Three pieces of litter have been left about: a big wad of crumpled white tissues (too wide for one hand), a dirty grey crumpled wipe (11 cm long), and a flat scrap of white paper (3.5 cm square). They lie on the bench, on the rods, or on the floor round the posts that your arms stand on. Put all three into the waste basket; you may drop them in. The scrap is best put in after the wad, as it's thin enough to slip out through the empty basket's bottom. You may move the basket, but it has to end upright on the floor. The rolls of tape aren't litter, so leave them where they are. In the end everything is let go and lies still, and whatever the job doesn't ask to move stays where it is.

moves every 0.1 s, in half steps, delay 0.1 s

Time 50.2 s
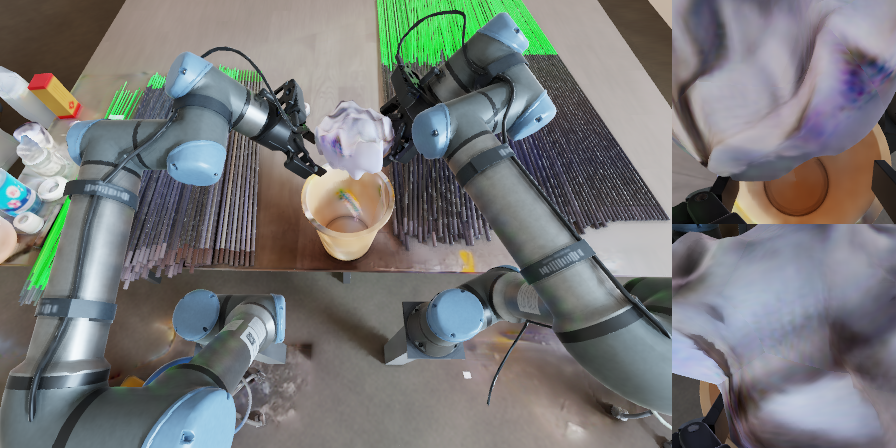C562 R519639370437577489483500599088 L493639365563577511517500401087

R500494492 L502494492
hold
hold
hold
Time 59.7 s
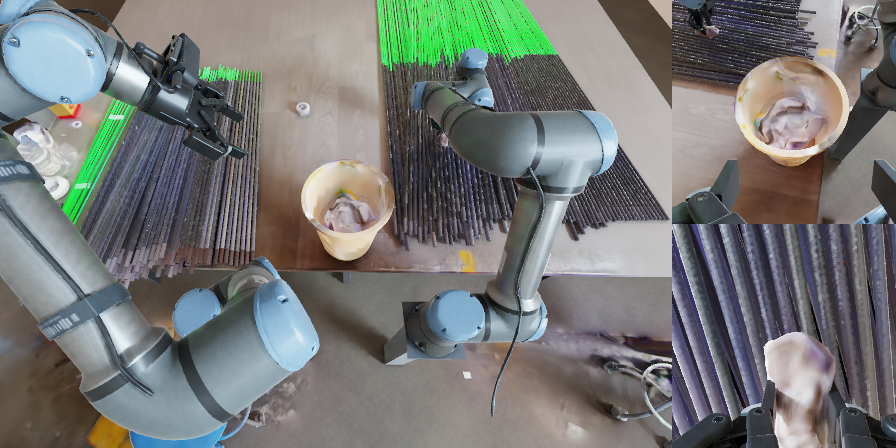C562 R597727463500600500405500530034 L457613358563577511517500401087

hold
R500496500
R500492500
R500470500
R500448502
R500416502
R500400502
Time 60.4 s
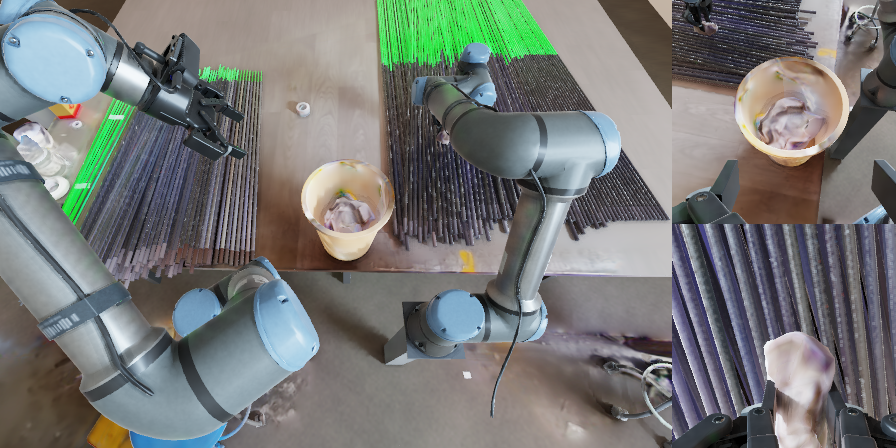C562 R597721463500600500405500530034 L457613358563577511517500401087

R485386511500484500490
R473386521500466500490
R463384526500454500490
R463384526502456500490
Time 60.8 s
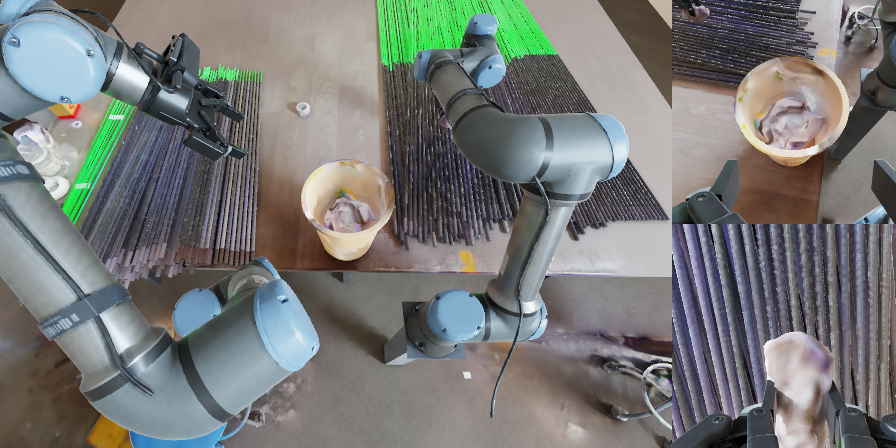C562 R594702465500600499402500517034 L457613358563577511517500401087

R463384526502456500490
R463384526502456500490
R477426517500472500490
R490472507500490500490
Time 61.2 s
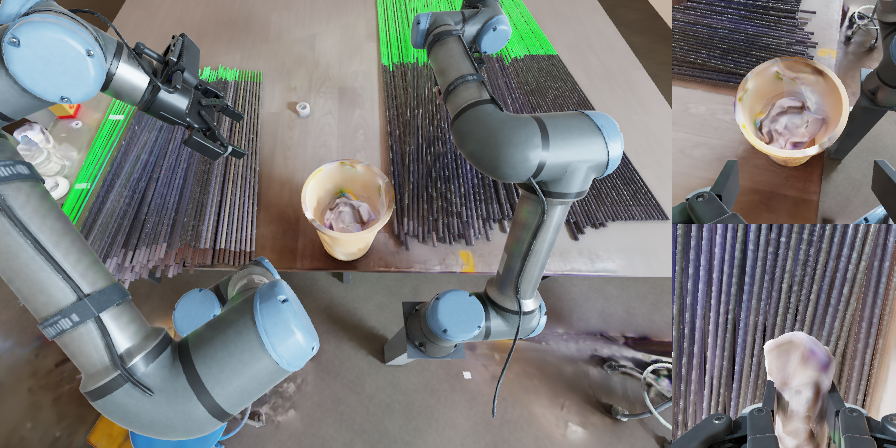C562 R587681469500600500401500490033 L457613358563577511517500401087

hold
hold
hold
hold
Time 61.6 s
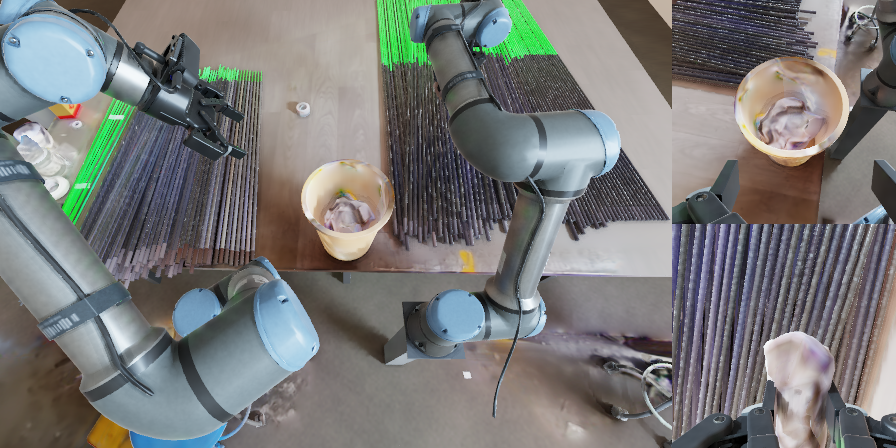C562 R586679470500600500401500488033 L457613358563577511517500401087

R484492495
R441480479500498500490
R379464451
R322450420500494500490
R284442384
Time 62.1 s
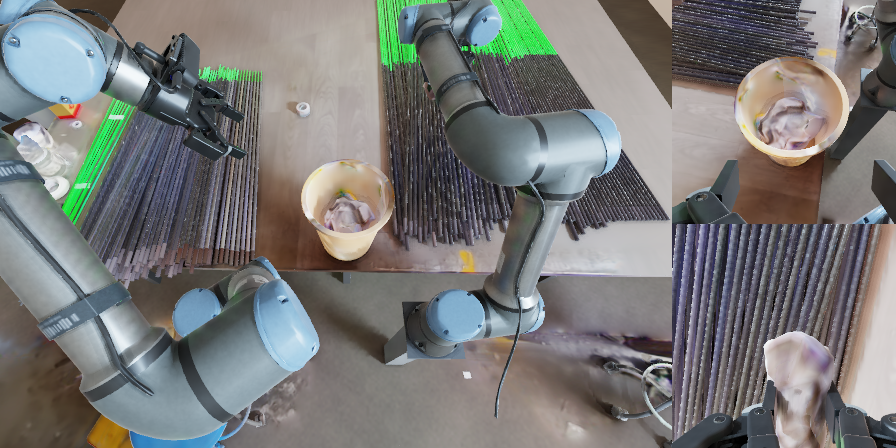C562 R568674463500600500401500487033 L457613358563577511517500401087

R268440347500492500490
R270442311500494500490
R288448282500492500490
R315460263500492500490
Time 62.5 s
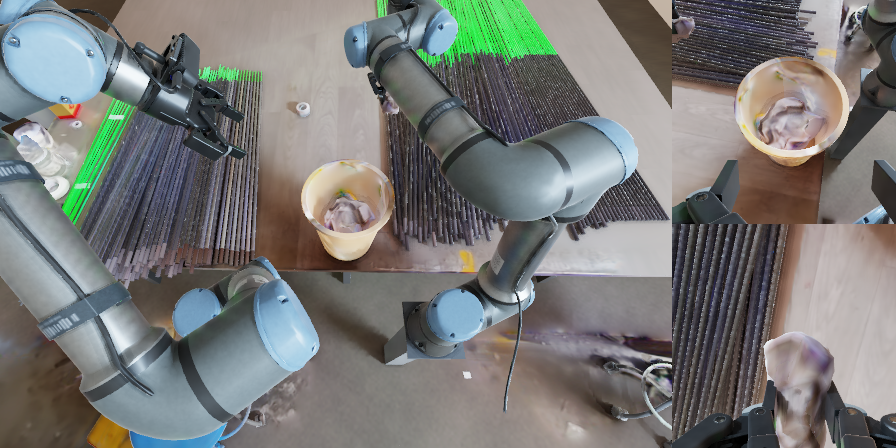C562 R531665436500600500402500483033 L457613358563577511517500401087

R353474258500492500490
R391488264500492500490
R428500282500494500490
R456510309500494500490
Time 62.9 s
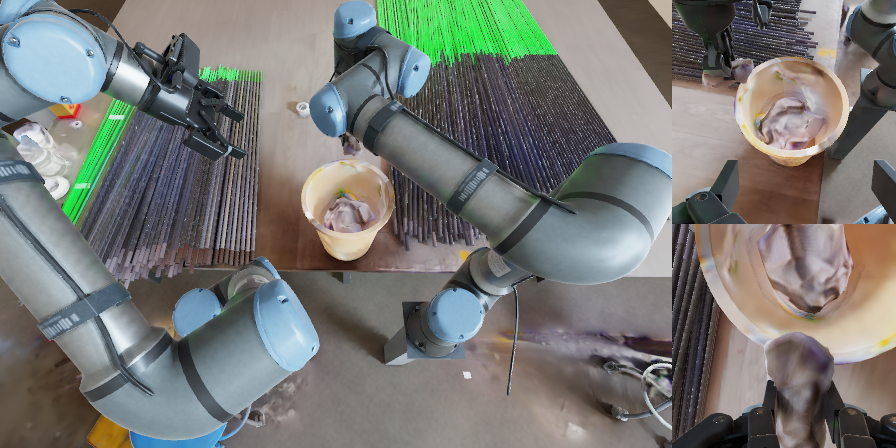C562 R505660392500600500402500478033 L457613358563577511517500401087

R478514347500494500490
R490514387
R498510432
R500506470
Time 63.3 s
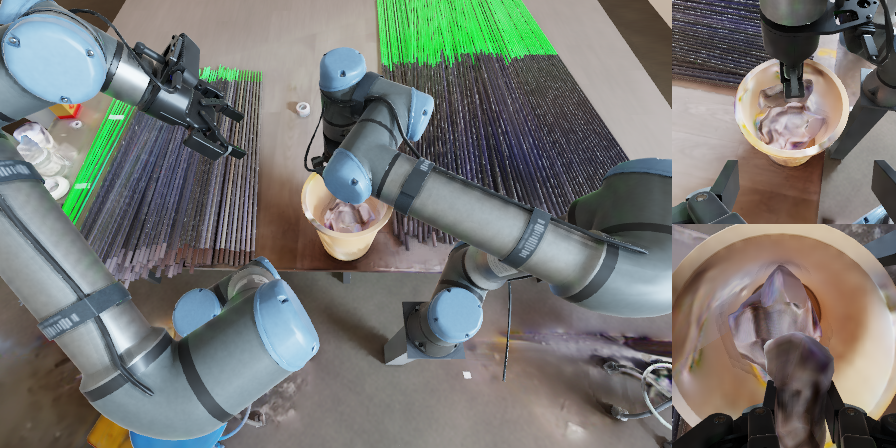C562 R501662366500600500403500475033 L457613358563577511517500401087

R500502492
hold
hold
hold
R500500500500500500540
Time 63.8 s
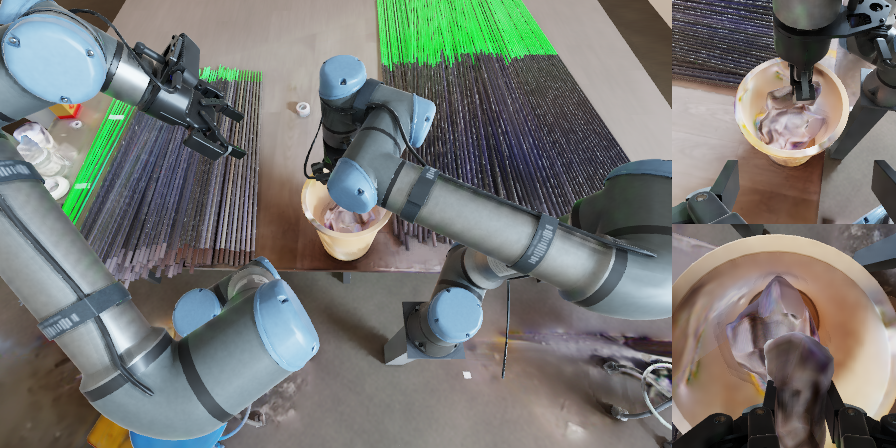C562 R501663363500600500403500475033 L457613358563577511517500401087

R500496500500500500540
R500490500500500500540
R500486500500500500540
R500490500500500500532
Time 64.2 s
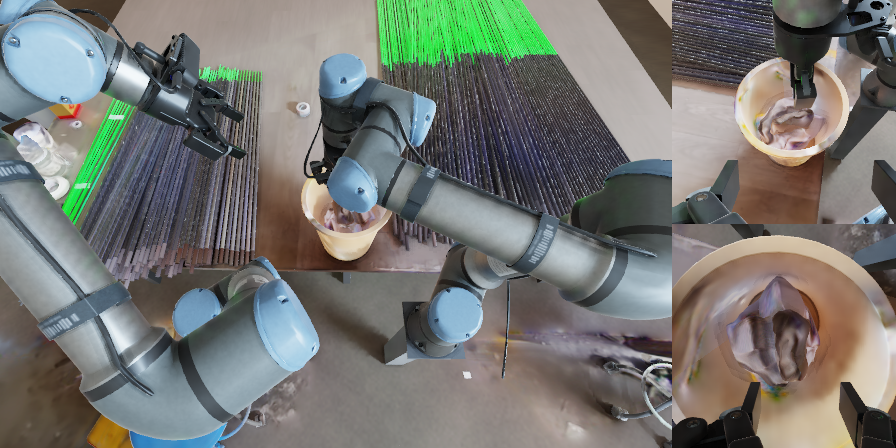C562 R501662363500600500403500475062 L457613358563577511517500401087

R500496500500500500519
R498498500500500500506
hold
hold
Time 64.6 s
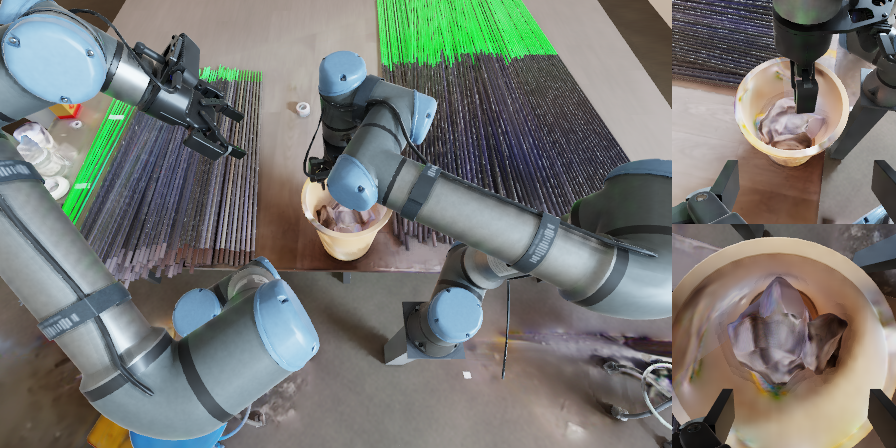C562 R501661363500600500403500475088 L457613358563577511517500401087

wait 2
R506502504498500502500
R521506513494498504500
R545512526490496507500
R568516536485496513500
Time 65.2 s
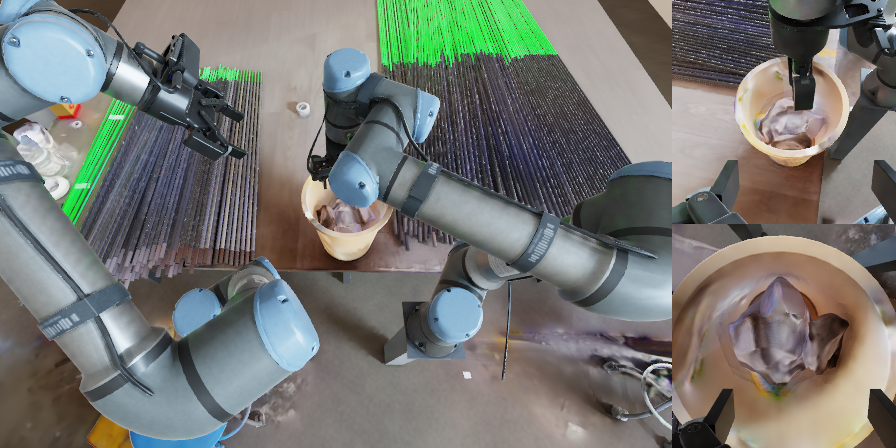C562 R503661364498600498403498474088 L457613358563577511517500401087

R584518541485496519500
R594518543487494525500
R598516541490494528500
R598512537492494530500
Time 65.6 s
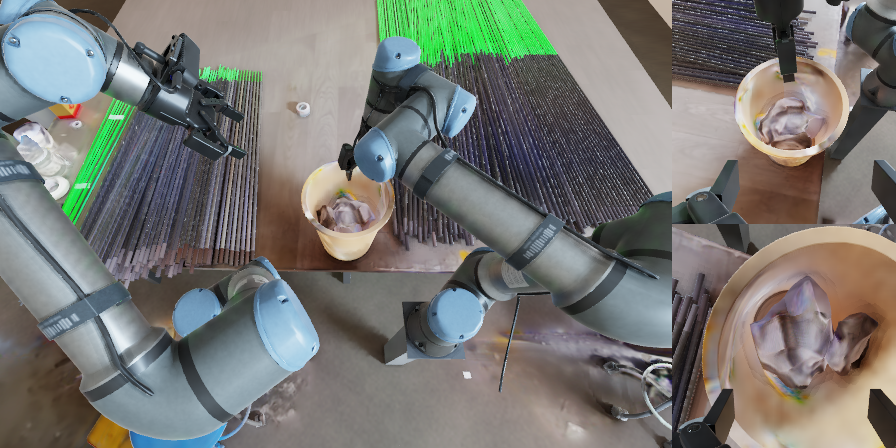C562 R518664372486598489406483471088 L457613358563577511517500401087

R593508529496496530500
R581506524500496528500
R563504518505498522500
R539500510503500514500
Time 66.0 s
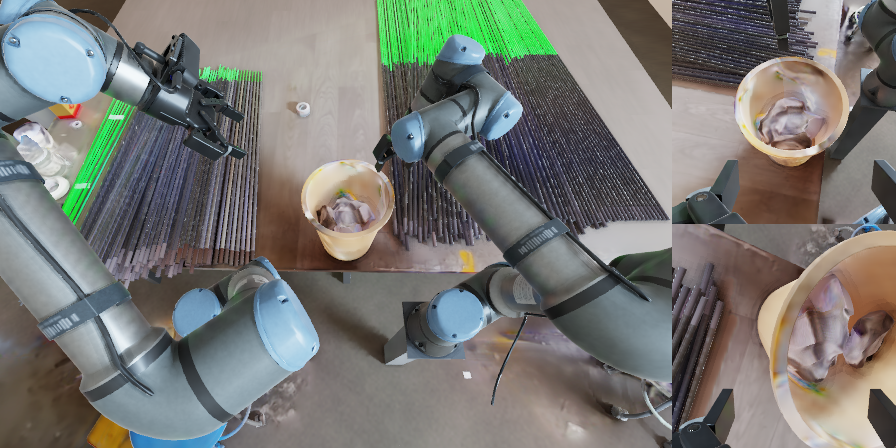C562 R534666377469594486411466469088 L457613358563577511517500401087

R518500503502500506500
R506500500
hold
hold
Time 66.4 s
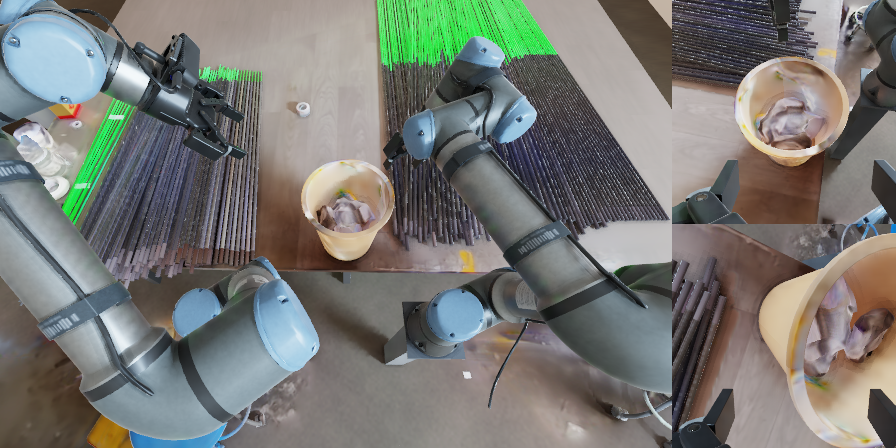C562 R537666378465593487413462468088 L457613358563577511517500401087

hold
R488532499
R460596492
R439650477
R448638471
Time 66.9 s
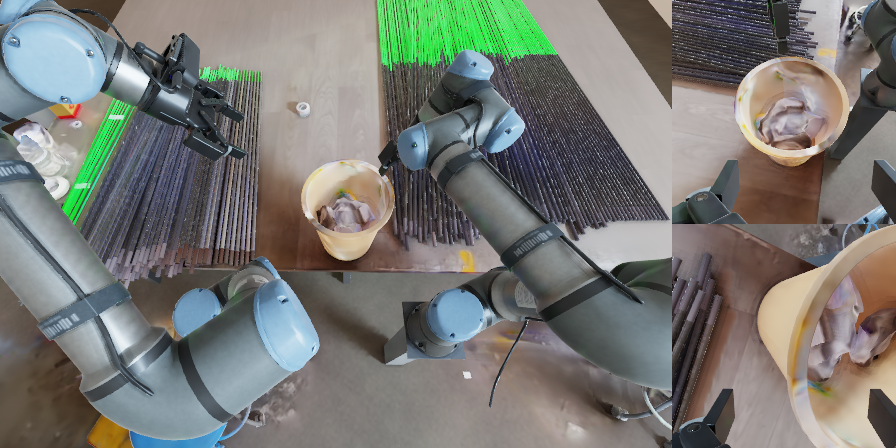C562 R533676377465593487413462469088 L457613358563577511517500401087

R473574480
R492520496
hold
hold
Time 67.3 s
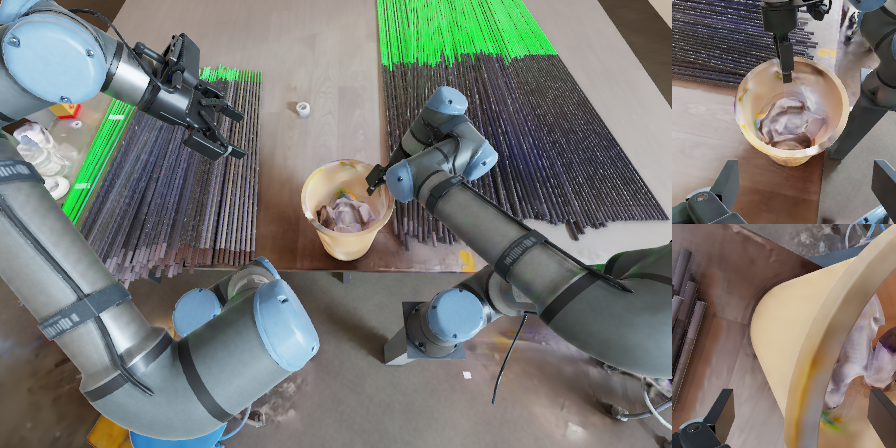C562 R528689374465593487413462469088 L457613358563577511517500401087

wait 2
R500500500500500500460
R500500500500500500460
R500500500500500500460
R500500500500500500460
